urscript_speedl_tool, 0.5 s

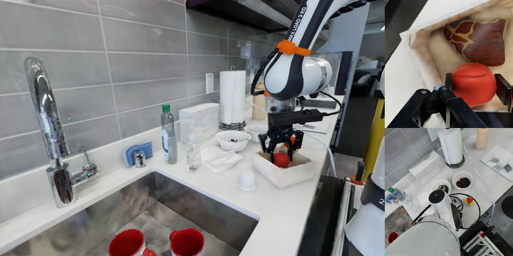R 292 313 569, 9 99 -9, -99 10 4, 53. Camera 353, -1 31 95, 100 4 0

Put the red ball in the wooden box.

speedl(in_tool([0.000, 0.001, 0.001, 0.00, 0.00, 0.00]), a=5)
rq_move(215)
